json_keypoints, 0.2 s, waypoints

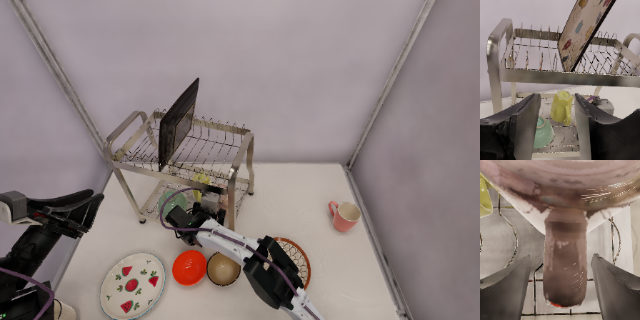R 400 51 70, 76 -27 -59, -31 -95 2, 61. L 264 289 433, 89 -35 28, -40 -90 16, 33. Camera -51 -56 877, 69 1 -72, 1 -100 0
{"right": {"points": [308.0, 82.6, 140.7, 412.3, 89.3, 69.1, 386.8, 12.2, 70.9]}, "left": {"points": [156.8, 330.8, 399.2, 253.3, 264.8, 437.4, 274.8, 312.9, 429.0]}}

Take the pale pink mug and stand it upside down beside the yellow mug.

{"right": {"points": [289.3, 78.6, 172.1, 395.8, 81.1, 103.2, 369.2, 3.7, 108.2]}, "left": {"points": [156.9, 330.9, 399.2, 253.3, 264.7, 437.5, 275.0, 313.5, 428.9]}}
